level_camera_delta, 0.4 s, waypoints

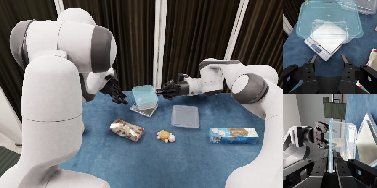R 84 719 848, -98 0 -22, 0 100 -1, 7. L -93 726 807, 63 77 15, 22 1 -98, 42. Camera 824, 0 65 76, 100 1 0

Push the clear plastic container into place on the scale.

R500521499500500500493 L520537506500500500499
